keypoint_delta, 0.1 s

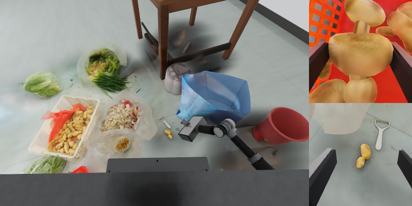R 141 807 326, -45 79 41, 66 -1 75, 50. L -576 1030 -50, -43 90 10, 61 21 76, 45. Base. Camera 1093, -2 85 53, 100 3 0

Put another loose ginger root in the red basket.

R500500500503500503497500497 L501509501475493470523509529
